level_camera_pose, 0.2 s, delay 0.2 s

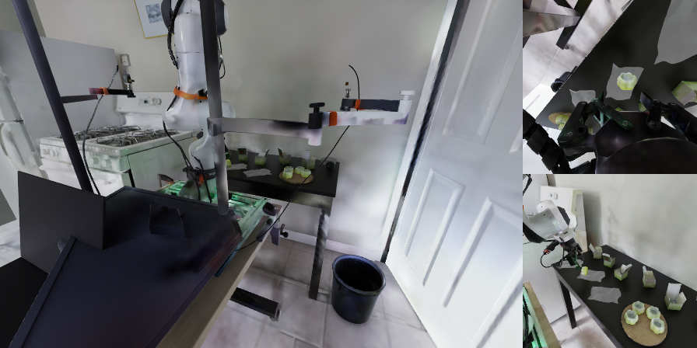R -208 353 1166, 34 93 16, -39 -1 92, 80. Camera 446, 0 38 93, 100 0 0
R448588541534593516461499592080

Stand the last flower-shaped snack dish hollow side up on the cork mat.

R444588546534593517455500589079
